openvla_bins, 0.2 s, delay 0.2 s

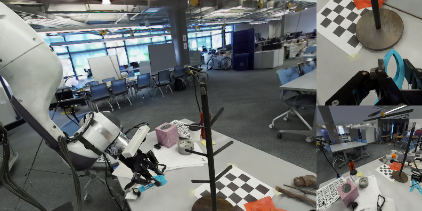R 3 272 579, 76 65 7, -36 50 -79, 33. Camera 609, -16 -94 -31

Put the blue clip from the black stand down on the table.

131 145 135 131 122 144 1
